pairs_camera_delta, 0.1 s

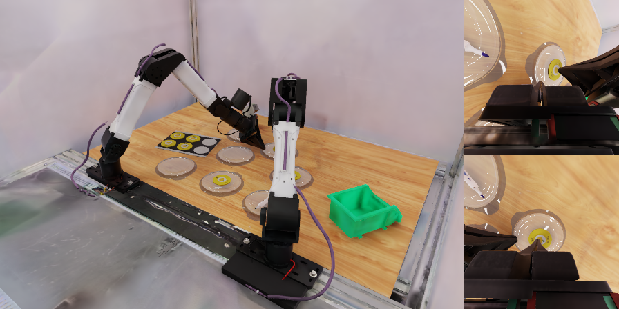R 177 -50 1279, 1 55 84, 100 1 -2, 0. L 114 -35 1289, 74 44 50, 66 -39 -64, 0. Camera 621, 0 -87 -49

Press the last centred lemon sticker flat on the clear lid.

R: position x=+1 y=+23 z=+6 rotation rx=-2.9 ry=-0.2 rz=+0.4 | L: position x=-13 y=+24 z=+6 rotation rx=-1.5 ry=-2.2 rz=+3.9
